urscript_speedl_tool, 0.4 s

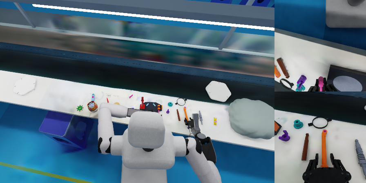R 418 1257 394, -6 62 78, 100 1 6, 36. L 164 1265 420, 35 89 29, -93 36 3, 14. Camera 1297, -2 88 47, 100 2 0

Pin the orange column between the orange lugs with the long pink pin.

speedl(in_tool([0.000, -0.002, 0.061, 0.00, 0.00, 0.00]), a=5) # right
rq_move(132) # right
speedl(in_tool([0.000, 0.000, 0.000, 0.00, 0.00, 0.00]), a=5) # left
rq_move(255) # left
